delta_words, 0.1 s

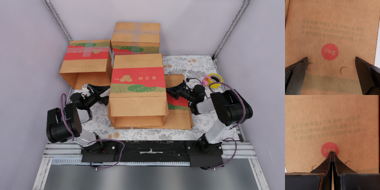R 133 708 438, -80 8 59, 1 99 -13, 0. L -222 705 423, 63 9 77, -1 -99 13, 87. Camera 855, -2 87 49, 100 2 0

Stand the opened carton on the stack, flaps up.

R right 0 L left 4 down 3 ccw 2 open 1
